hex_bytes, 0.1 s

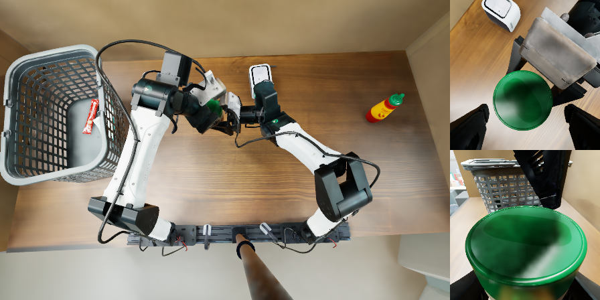R -51 690 327, -97 24 8, 8 -2 100, 68. L -62 626 314, 41 86 29, 58 -1 -81, 82. Camera 905, -1 96 29, 100 2 0

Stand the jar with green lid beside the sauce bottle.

7B18137507AF816822BC47B27C57748278057B7309
